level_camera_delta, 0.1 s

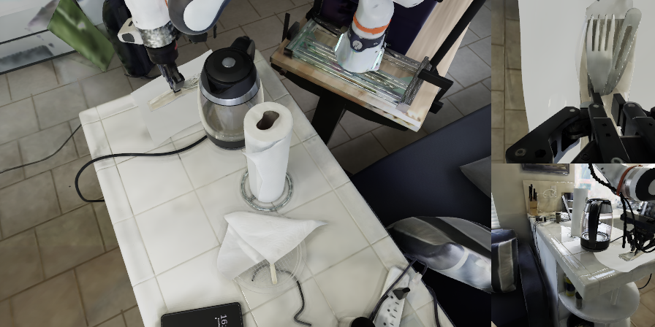R -192 698 586, 8 99 -12, 56 -14 -81, 15. Camera 725, 0 89 45, 100 -1 0

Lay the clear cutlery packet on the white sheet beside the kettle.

R502503500500500500485
